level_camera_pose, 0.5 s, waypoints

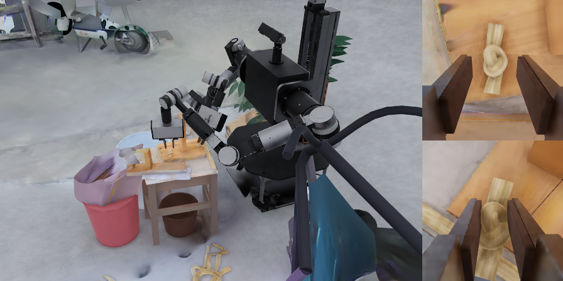R -48 1013 1476, -39 82 -42, -74 0 67, 16. L -195 1004 1426, -3 95 31, 100 0 9, 29. Camera 1529, 0 56 83, 100 0 0
R488753619461582458426500567016 L451751606497595531600500509029

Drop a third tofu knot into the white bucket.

R492747628463582455423500564015 L451751606497595531600500509030
